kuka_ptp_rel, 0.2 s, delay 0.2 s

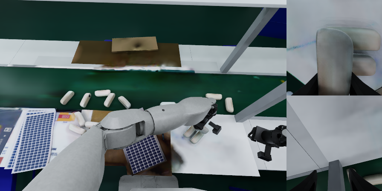R joints -25 -90 74 108 61 14 32, 343 -521 144, 23 -9 -97, 38 92 1, 45. L joints 46 -4 -88 -60 -27 21 70, 427 -266 75, -10 -8 -99, -70 71 1, 38. Torso joints -127. Base. Head 0 60. Camera 163 60 874, 50 -1 -86, 0 -100 1

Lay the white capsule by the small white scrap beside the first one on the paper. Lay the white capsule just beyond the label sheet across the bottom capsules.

R: GRIP(44.7)
L: PTP_REL {A1 -0.10, A2 -0.10, A3 -0.08, A4 0.17, A5 0.00, A6 -0.09, A7 -0.03}
L: GRIP(27.3)
